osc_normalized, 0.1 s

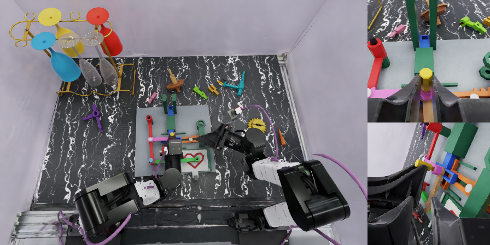R 295 -84 121, 48 87 -13, 35 -33 -88, 24. L 307 26 99, 100 2 -1, 2 -100 -2, 15. Camera 73 -3 839, 37 -2 -93, -2 -100 1

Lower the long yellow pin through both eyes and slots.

[0.000, 0.000, 0.000, 0.000, 0.000, 0.000, 0.47, 0.000, 0.000, 0.000, 0.000, 0.000, 0.000, 0.76]
